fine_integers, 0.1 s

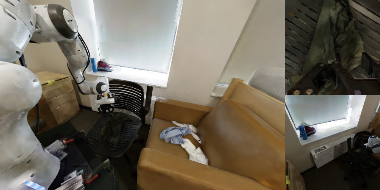R 428 255 -136, -13 -24 -96, -82 57 -3, 42. Camera 98 -358 458, 70 52 -48, 62 -78 7
42830,25484,-13622,13431,-25706,2206,4200

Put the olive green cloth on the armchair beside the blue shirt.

41658,26319,-13719,14011,-25112,2076,4195
